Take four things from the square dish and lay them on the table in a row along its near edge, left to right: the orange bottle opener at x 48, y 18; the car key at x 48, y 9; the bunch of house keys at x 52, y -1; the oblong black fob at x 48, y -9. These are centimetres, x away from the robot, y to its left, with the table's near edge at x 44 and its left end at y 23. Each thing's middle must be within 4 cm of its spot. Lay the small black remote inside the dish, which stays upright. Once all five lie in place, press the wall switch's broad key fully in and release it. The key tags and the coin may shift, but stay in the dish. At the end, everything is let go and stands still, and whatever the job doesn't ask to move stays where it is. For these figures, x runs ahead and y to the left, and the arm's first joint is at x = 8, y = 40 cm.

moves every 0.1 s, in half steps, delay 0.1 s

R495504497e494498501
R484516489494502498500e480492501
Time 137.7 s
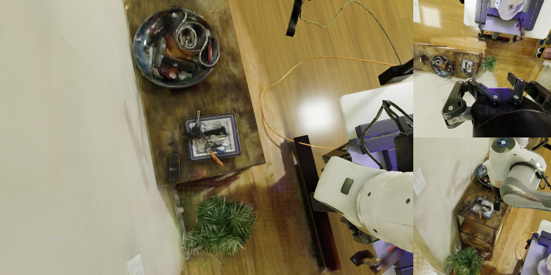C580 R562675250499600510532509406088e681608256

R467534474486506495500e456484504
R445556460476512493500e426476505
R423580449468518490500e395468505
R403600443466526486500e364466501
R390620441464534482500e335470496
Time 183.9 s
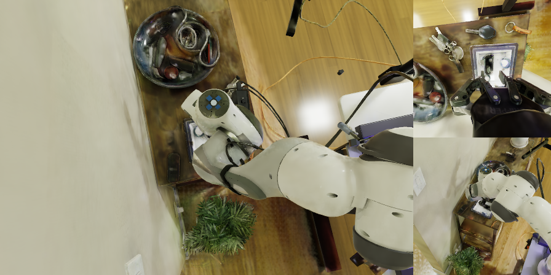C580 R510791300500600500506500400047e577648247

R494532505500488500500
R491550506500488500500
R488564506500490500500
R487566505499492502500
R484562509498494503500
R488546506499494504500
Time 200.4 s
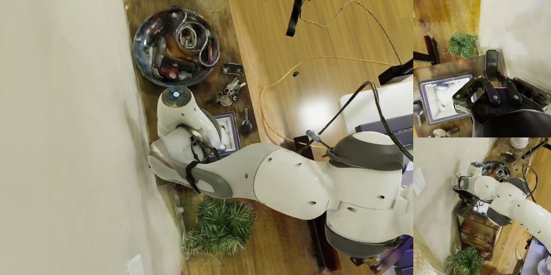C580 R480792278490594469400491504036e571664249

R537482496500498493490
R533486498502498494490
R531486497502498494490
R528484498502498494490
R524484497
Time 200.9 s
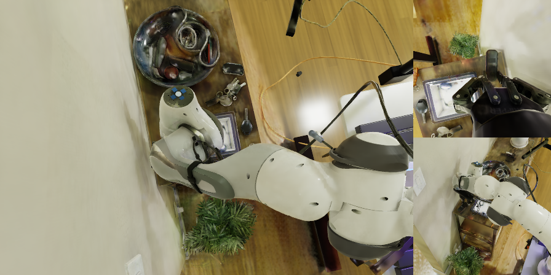C580 R482791278491595469400492503036e572662248

R518486498
R511492498
R506498499
hold
R499504502
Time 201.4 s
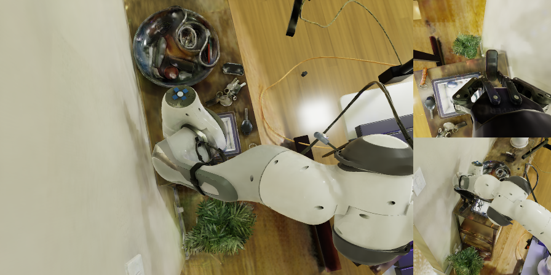C580 R485789278493595469400494503036e573659247

R496504502
R494504501
R494504501
R494504501
R494504501
R494504501
R494504501
R494504501
R494504501
R494504501
R496504502
R497504501
hold
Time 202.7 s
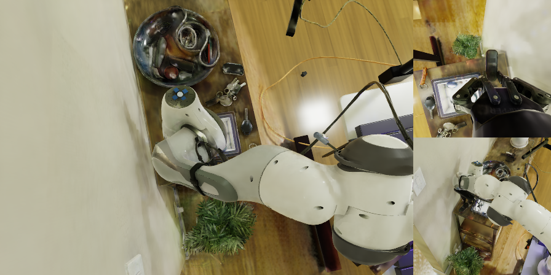C580 R485789278493595469400494502036e573659247

hold
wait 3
R514496512500494500490
R528496522500486500490
R540494530502454501490
R549492531502424501490
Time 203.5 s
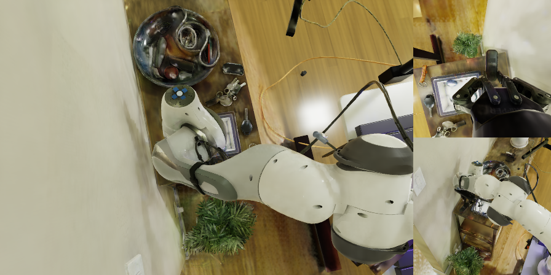C580 R486790279495595470400494498036e572660247

R547490527502404501490
R537488523502394501490
R530490520502390504490
R526494518502388504490
R525498517503386502490
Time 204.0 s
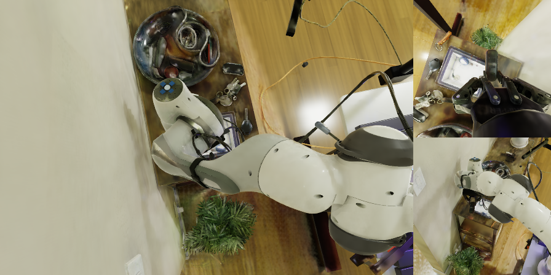C580 R494788285512596474418495442036e572660250

R525502517502386501490
R524504514502386501490
R525504513502386501490
R527508514502386501490
R529514515502384504490
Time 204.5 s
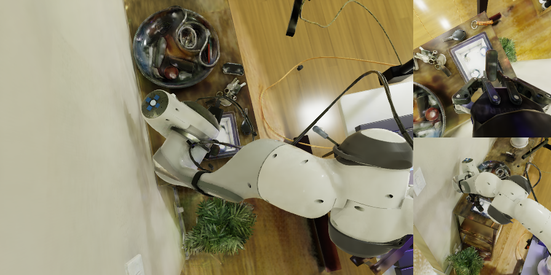C580 R499788290525596490476497403036e572661249

R531530514502402504490
R537544513502422504490
R533546506499450504490
R523544501498470503490
R514538497498484503490
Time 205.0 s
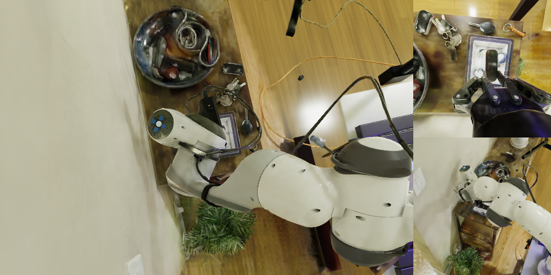C580 R504794294527596505525498403036e572661246

R506534495498490503490
R500522493499492504490
R497514493498492506490
R495506494498494506514
R495502494497494505509
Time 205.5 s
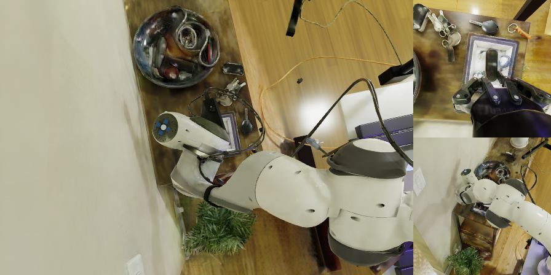C580 R505799295527596506528498404036e572664245

R496502492497494505510
R496502492497494505500
R497500493498496503500
R500500493
R503498495
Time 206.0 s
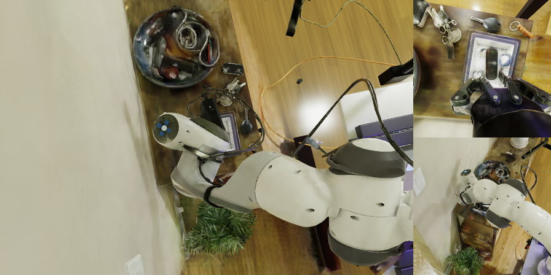C580 R504800294525597507531498405045e571664246

R505496496
R504496498
R502494497
R502494497
R501496498
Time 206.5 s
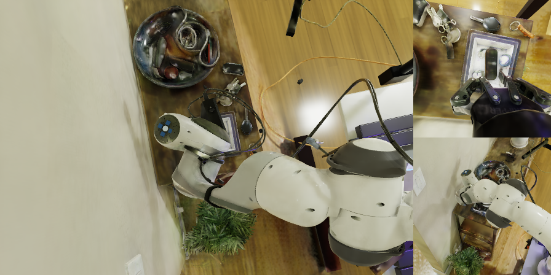C580 R505800294525597506531498405045e572663246

hold
hold
hold
R504482498
R507460497
R516418491499500502500
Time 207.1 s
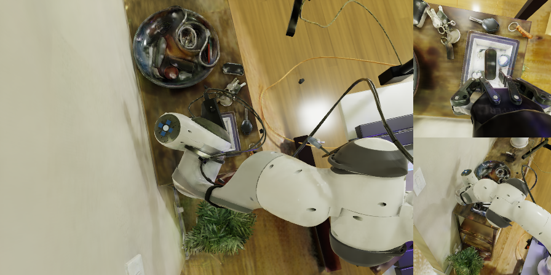C580 R505799294525597506530498405045e572661245

R524380487499498504500
R528338470496498512460
R531310456495498518460
R528298432490496525460
R527298414488496531469
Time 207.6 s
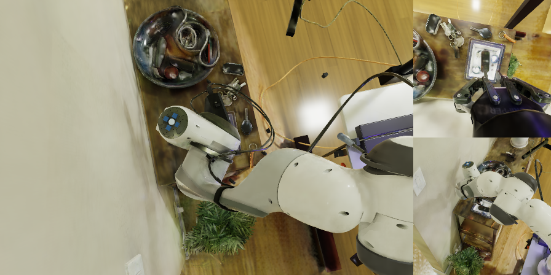C580 R505777290517598503531498405026e580644243

R521306400485496536479
R516316392485496539489
R511322389483494542500
R508326389482496544500
R506328390481498545500
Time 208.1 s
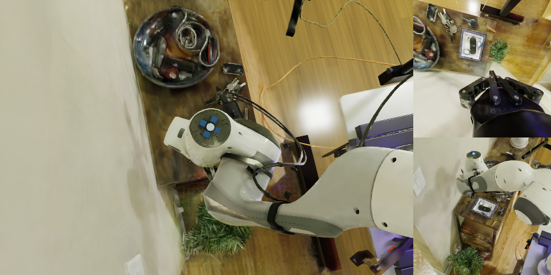C580 R503741271493600494537497407000e605617243

R505328391481500545500
R502326392481500545500
R500328391481500545500
R497328391479500544500
R496330390479500541500
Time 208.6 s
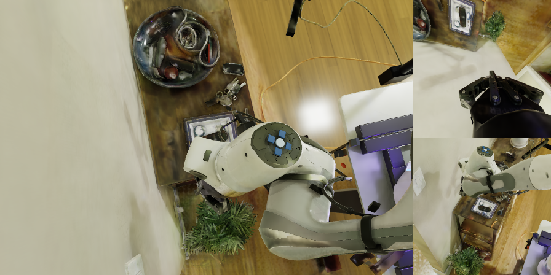C580 R500709250464592483542500409000e631605252

R492332392480500540500
R486336393482500536500
R472350396484502530500
R460362399486502524500
R445394414489504516500
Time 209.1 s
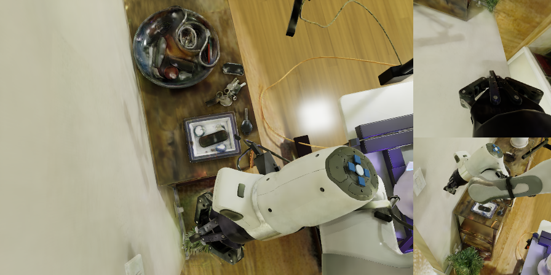C580 R498676228442576472545501411000e647603260

R431416428492504512500
R430446449497506505500
R430468464497506501500
R442490479499508497500
R452502489499506494500
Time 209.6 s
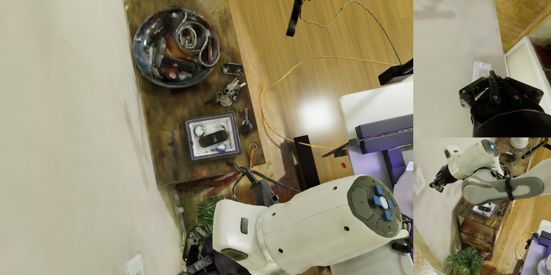C580 R492661217436570468546502411000e646603259

R463506494499506494500
R469506496499506494500
R472504495496506495500
R473504496496506495500
R476504496499504494500
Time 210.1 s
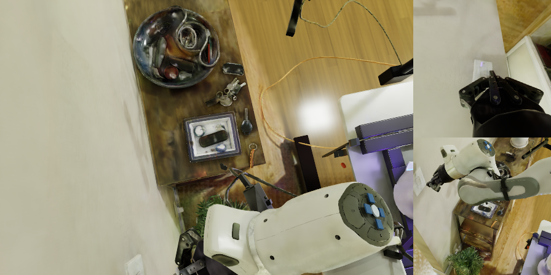C580 R490661216435570469545502411000e644603257

R482504497
R490502500
R496500502
hold
R506498502
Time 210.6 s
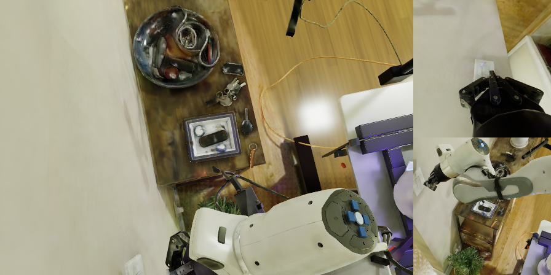C580 R486662215437571470543501410000e640603255

R507498500
R507500500
R507500500
R507500500
R507500500
R507500500
R506500499
R506500499
R504502501
R504504501
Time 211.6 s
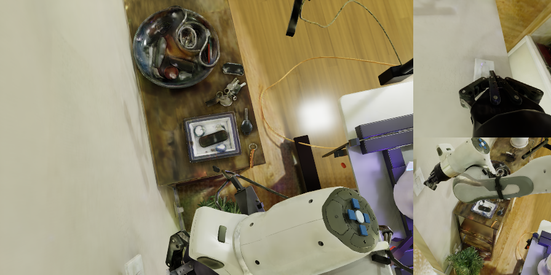C580 R486661215437571470543500410000e641603255

R503502499
hold
hold
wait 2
R488512496
R477524494
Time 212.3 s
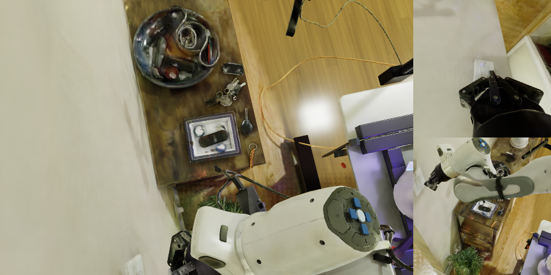C580 R487662215437571469544500410000e641603255

R462532491
R448536491
R439526494
R433514495504502505500
R435502496504502505500
